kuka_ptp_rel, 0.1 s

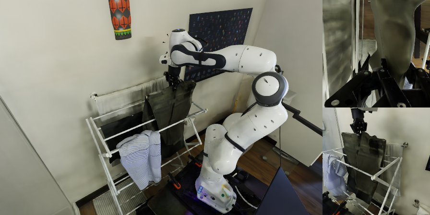R joints 39 -37 -44 -123 -27 99 -80, 426 -151 425, 8 -1 -100, -99 13 -8, 28. Camera -177 556 964, 56 -57 -60, -71 -70 0

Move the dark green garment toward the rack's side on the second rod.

PTP_REL {A1 -1.04, A2 -1.08, A3 0.54, A4 -2.13, A5 -0.94, A6 1.79, A7 1.29}
GRIP(0.0)
